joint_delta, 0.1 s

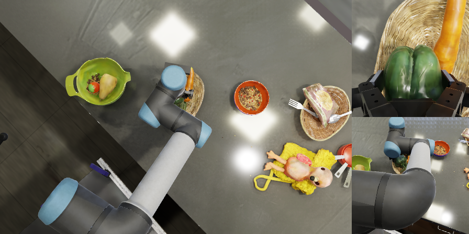R joints -169 -76 107 -121 -90 -23, 503 232 73, 0 0 -100, 55 -83 0, 70. Camera 333 63 1367, 9 8 -99, 69 -72 0

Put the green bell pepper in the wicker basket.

R500502502497500500461
